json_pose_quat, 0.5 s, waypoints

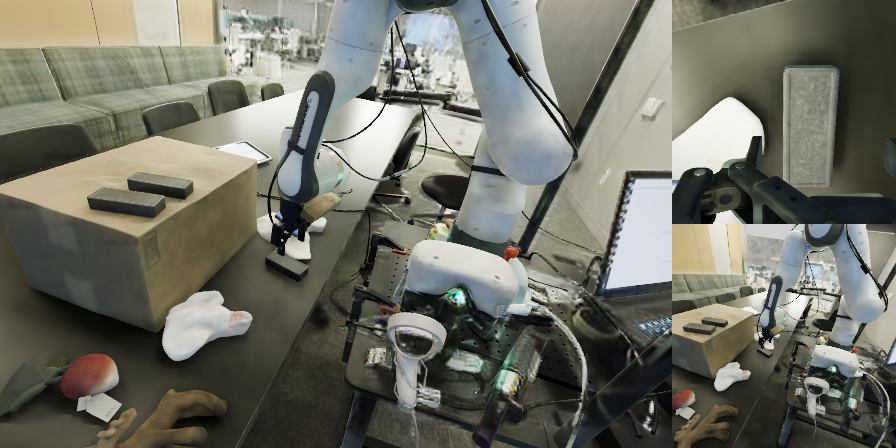R 438 -37 88, -2 0 -100, 25 97 0, 89. Camera 175 671 644, 17 -84 -52, -95 -29 14
{"arm": {"position": [0.438, -0.037, 0.088], "rotation": [0.012, -0.126, -0.992, 0.000], "gripper": 0.089}}

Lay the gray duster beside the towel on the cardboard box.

{"arm": {"position": [0.446, -0.037, 0.079], "rotation": [0.002, -0.117, -0.993, -0.003]}}
